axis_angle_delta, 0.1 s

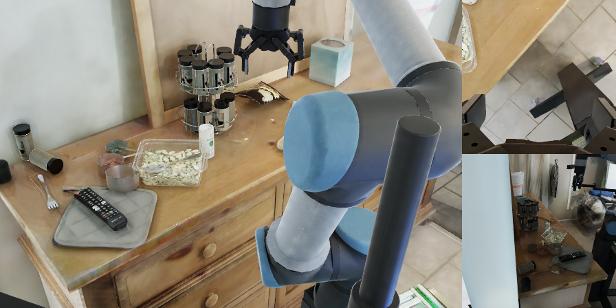R 331 4 620, 3 -1 -100, -65 -76 -1, 85. Camera -471 584 1083, 70 -43 -57, -52 -86 0

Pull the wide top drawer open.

position: -0.1 0.6 -0.8; rotation: -0.02 -0.14 -0.99 3.0
